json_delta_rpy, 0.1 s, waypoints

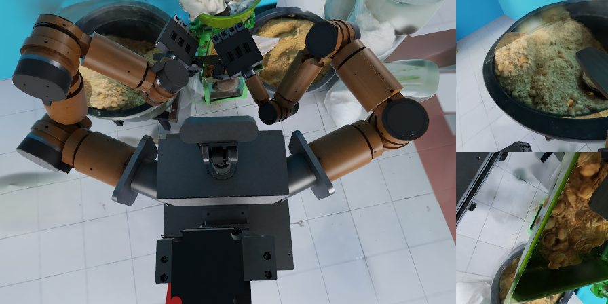R 390 -1 681, 29 17 -94, -95 18 -26, 28, tips -97 -80 143, -91 -106 143, -65 -121 142, -37 -90 42, -19 -109 34. L 399 171 661, 0 48 -88, 97 21 12, 24, tips -95 79 145, -99 117 143, -61 115 140, -37 91 42, -18 109 36. Camera -221 -20 1591, 25 0 -97, -3 -100 -1

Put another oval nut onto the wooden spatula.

{"right": {"position": {"x": -2.2, "y": -5.9, "z": 4.0}, "rotation": {"roll": 1.5, "pitch": 0.0, "yaw": 0.5}, "grip": 0.18, "thumb": {"thumb_x": -0.2, "thumb_y": -0.7, "thumb_z": -0.8}, "ring": {"ring_x": -0.3, "ring_y": -0.3, "ring_z": -0.2}, "little": {"little_x": -0.2, "little_y": -0.3, "little_z": -0.2}}, "left": {"position": {"x": 0.7, "y": 0.9, "z": -0.1}, "rotation": {"roll": 0.0, "pitch": 0.0, "yaw": 0.3}, "grip": 0.15, "thumb": {"thumb_x": 0.5, "thumb_y": -0.2, "thumb_z": 0.1}, "index": {"index_x": -0.7, "index_y": 1.0, "index_z": 0.3}, "middle": {"middle_x": 0.1, "middle_y": 0.0, "middle_z": 0.5}, "ring": {"ring_x": -0.1, "ring_y": 0.3, "ring_z": 0.3}, "little": {"little_x": -0.7, "little_y": 0.5, "little_z": -1.1}}}
